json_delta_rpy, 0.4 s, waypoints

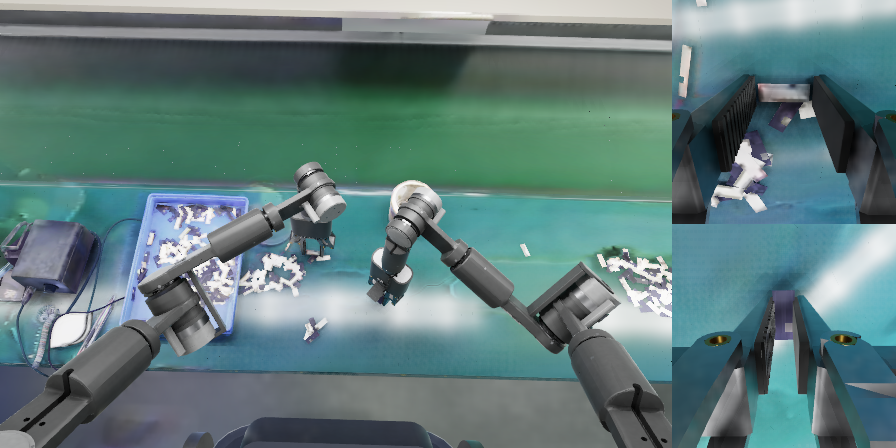R 432 -104 20, 0 1 -100, 67 75 0, 10. L 549 64 15, 0 1 -100, -10 -99 -1, 37. Camera 20 2 1193, 45 1 -89, 3 -100 1

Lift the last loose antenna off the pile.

{"right": {"position": {"x": 0.2, "y": -0.2, "z": -0.6}, "grip": 0.28}, "left": {"position": {"x": -0.3, "y": -1.9, "z": 0.6}, "rotation": {"roll": -0.1, "pitch": -0.1, "yaw": -0.5}, "grip": 0.00}}
